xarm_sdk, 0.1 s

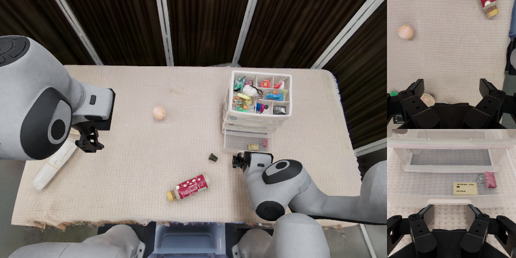R 338 -230 29, 63 -5 -77, -7 -100 0, 54. L 332 246 309, 1 0 -100, -100 -1 -1, 85. Camera 131 -19 860, 36 1 -93, 2 -100 -1
right.set_servo_cartesian([338.5, -230.2, 28.9, 179.7, -39.3, -3.8])
right.set_gripper_position(536)
left.set_servo_cartesian([332.1, 246.2, 308.7, -179.2, -0.1, -89.5])
left.set_gripper_position(849)

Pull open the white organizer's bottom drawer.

right.set_servo_cartesian([338.3, -229.9, 28.0, 179.7, -38.8, -3.8])
right.set_gripper_position(425)
